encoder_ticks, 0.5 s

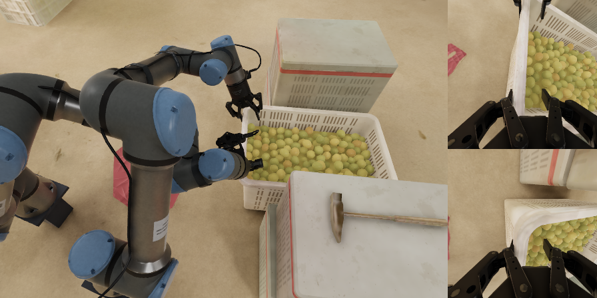R joints -87 -121 -82 -78 64 -13, 675 -282 284, -5 -48 -88, 52 -76 39, 57. L joints -154 -126 -87 -33 116 -85, 479 -389 289, 58 -2 -82, 52 -77 38, 57. Camera 42 -585 1073, 48 32 -82, 56 -83 0
1058,669,1113,1160,2775,1906,57,301,617,1063,1673,3365,1082,57

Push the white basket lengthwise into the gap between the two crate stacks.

1054,670,1115,1162,2766,1905,56,299,614,1074,1672,3364,1081,56
